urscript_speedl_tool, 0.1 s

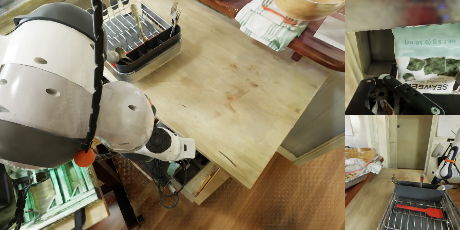R 20 877 265, 16 97 17, -69 -2 72, 79. Camera 778, 1 89 46, 100 -1 0

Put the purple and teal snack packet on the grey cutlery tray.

speedl(in_tool([0.002, 0.001, 0.003, 0.00, 0.00, 0.00]), a=5)
rq_move(21)
